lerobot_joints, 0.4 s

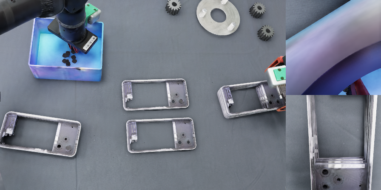R joints 25 125 -59 -11 -73 -28, 368 -263 94, -2 19 -98, 100 6 -1, 93. L joints -22 156 -110 15 76 -12, 525 229 17, 0 0 -100, -60 -80 -1, 9. Camera 163 197 696, 31 -19 -93, -9 -98 17
{"right_j1.pos": 24.7, "right_j2.pos": 124.8, "right_j3.pos": -59.5, "right_j4.pos": -11.1, "right_j5.pos": -73.1, "right_j6.pos": -27.7, "right_grip.pos": 99, "left_j1.pos": -22.5, "left_j2.pos": 155.6, "left_j3.pos": -109.8, "left_j4.pos": 15.3, "left_j5.pos": 75.9, "left_j6.pos": -11.5, "left_grip.pos": 9}

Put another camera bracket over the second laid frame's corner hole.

{"right_j1.pos": 24.7, "right_j2.pos": 124.8, "right_j3.pos": -59.5, "right_j4.pos": -11.1, "right_j5.pos": -73.1, "right_j6.pos": -27.7, "right_grip.pos": 100, "left_j1.pos": -30.2, "left_j2.pos": 150.8, "left_j3.pos": -95.0, "left_j4.pos": 10.3, "left_j5.pos": 82.1, "left_j6.pos": -16.0, "left_grip.pos": 0}
